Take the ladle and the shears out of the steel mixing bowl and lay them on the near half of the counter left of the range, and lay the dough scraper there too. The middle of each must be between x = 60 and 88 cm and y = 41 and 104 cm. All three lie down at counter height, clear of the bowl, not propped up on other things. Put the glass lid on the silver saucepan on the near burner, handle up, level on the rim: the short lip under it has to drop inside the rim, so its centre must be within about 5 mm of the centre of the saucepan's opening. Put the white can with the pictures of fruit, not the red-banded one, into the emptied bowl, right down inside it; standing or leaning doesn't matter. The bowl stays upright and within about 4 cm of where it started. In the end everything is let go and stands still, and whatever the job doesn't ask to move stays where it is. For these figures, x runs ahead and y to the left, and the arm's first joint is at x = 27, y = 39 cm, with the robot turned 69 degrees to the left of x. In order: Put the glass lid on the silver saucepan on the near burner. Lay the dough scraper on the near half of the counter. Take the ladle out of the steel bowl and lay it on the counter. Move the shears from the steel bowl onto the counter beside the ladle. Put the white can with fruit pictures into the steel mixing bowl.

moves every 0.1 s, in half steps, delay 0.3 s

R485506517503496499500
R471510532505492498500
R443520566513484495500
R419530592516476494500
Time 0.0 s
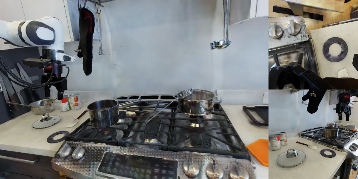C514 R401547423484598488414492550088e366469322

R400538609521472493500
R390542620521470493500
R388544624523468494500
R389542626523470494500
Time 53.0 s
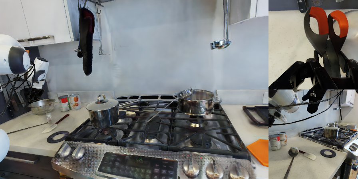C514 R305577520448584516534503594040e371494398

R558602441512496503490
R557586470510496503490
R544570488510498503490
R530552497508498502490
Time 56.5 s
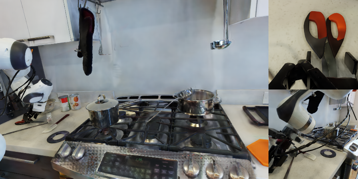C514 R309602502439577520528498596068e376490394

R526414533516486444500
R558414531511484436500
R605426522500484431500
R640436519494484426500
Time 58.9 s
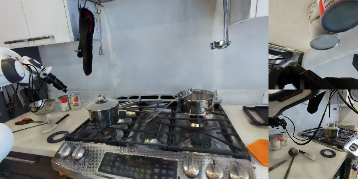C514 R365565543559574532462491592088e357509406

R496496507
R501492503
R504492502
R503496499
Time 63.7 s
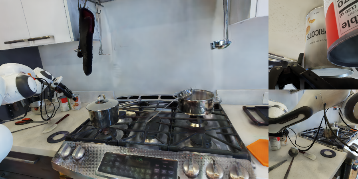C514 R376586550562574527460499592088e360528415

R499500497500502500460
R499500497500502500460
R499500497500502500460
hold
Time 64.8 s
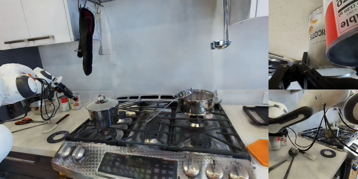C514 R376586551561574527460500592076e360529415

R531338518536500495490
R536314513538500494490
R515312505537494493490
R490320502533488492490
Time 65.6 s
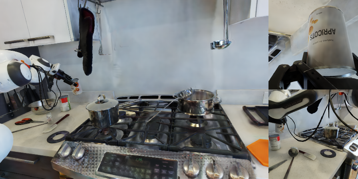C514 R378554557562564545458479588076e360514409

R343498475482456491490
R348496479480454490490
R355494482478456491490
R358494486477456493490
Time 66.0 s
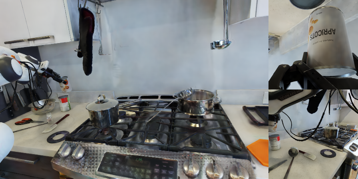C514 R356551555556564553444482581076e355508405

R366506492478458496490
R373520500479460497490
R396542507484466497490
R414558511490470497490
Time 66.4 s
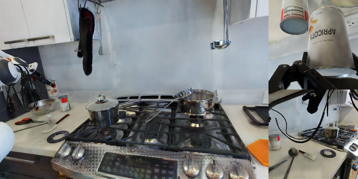C514 R332554551546569556428492569076e350510404

R439570515495474497490
R454572517499476497490
R464566518503478499490
R470560516504480500490
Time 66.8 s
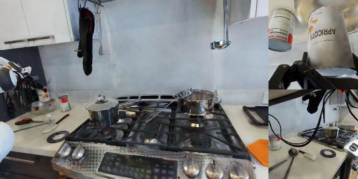C514 R316565549538575554418500558076e346517406

R476544513505482498490
R483530512507484499490
R488514510507486499490
R493502510508488497490
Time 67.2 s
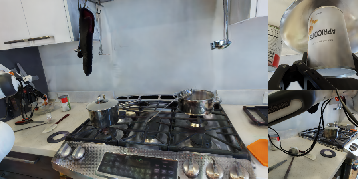C514 R310580550534576555414501551076e344523407

R496500507505492498490
R497504505505492498490
R497504505505492498490
R498504504505494498490
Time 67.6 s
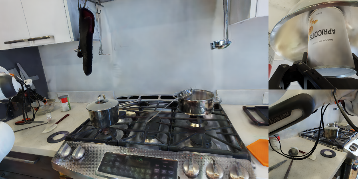C514 R308585550531576557412500548076e344524408

R498504504505494498490
R499504502503494499490
R499504502503494499490
R499504502503494499490
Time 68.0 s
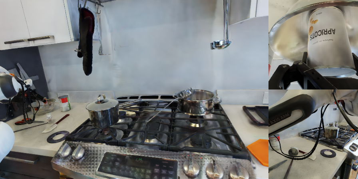C514 R308585551531575558412500547076e344524408

hold
hold
R502504496
R502504496
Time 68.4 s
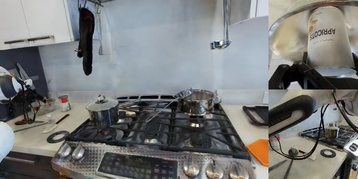C514 R308585551531575559411500546076e344524408

R503504495
R503504495
R504504493
R504504493
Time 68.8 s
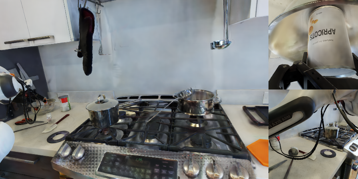C514 R308585552530574560410500545076e344524408

R504504493
R503504495
R503504495
R502504496
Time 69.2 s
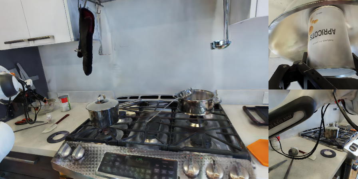C514 R308585552529574561410500544076e345523408

R502504496
R502504496
R502504496
R501504498500502500514
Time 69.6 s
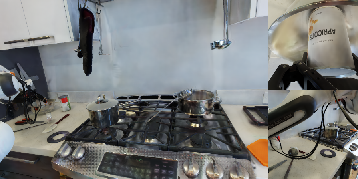C514 R308585551529574561410500544076e345522407

R501504498500502500512
R501504498500502500513
R500498500500502500506
R497484505
R496480507
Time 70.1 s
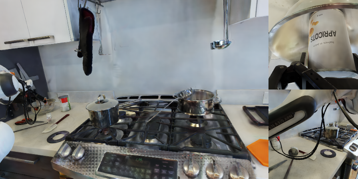C514 R308587551530575560410500544085e345522407

R496482507
R497486505
R498494504
hold
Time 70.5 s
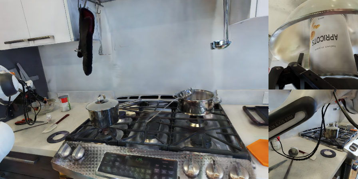C514 R308587551530575560411500545088e345522407

hold
R493484492
R488466483
R482438469
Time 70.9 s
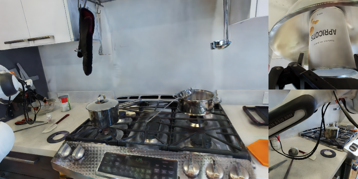C514 R308585551530574560411499545088e345522407

R477414455
R479408447
R484414441
R492436447
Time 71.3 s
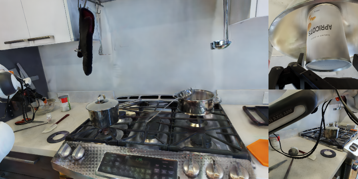C514 R306580550530574561411499545088e345520406

R498454454
R503480466
R508496475
R509506482
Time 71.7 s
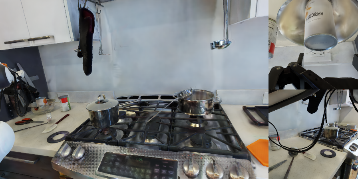C514 R302566545530573561411498545088e344512402

R508508484
R507506486
R506504487
R505500489
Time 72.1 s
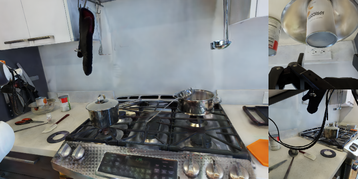C514 R302564543530574560411499545088e344509400

R504498493
hold
hold
R496502505
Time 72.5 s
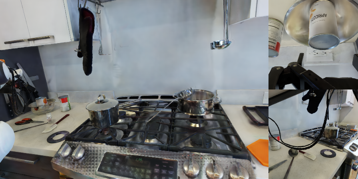C514 R303565541530574559411500546088e345507400

R496502505
R497502505
R499500506
R499500506
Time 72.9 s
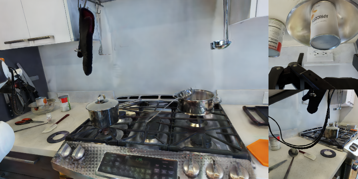C514 R303564540530575559411500545088e345506399

R500500504
R498500504
R498500504
R498502504
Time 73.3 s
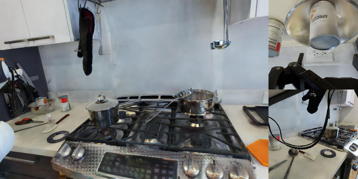C514 R303565541530574560411500545088e345506399

R498502504
R498502504
R498502504
R498502504
R498500504
R498500504
R498498504
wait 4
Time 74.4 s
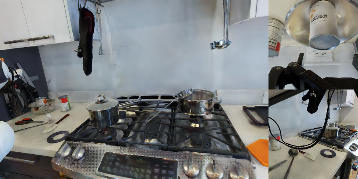C514 R303565541530574560411500545088e345506399

hold
hold
hold
hold
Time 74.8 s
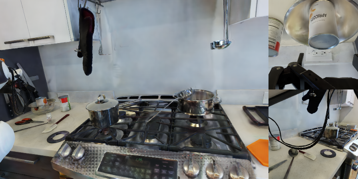C514 R303564541530574560411500545088e345507399

hold
hold
hold
hold
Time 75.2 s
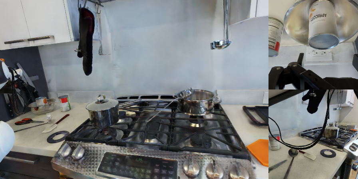C514 R303564541530574560411500545088e345507399

hold
hold
hold
hold
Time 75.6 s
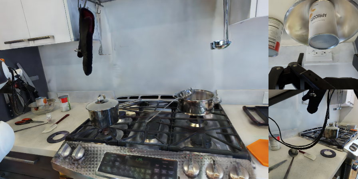C514 R303564541530574560411500545088e345507399

done
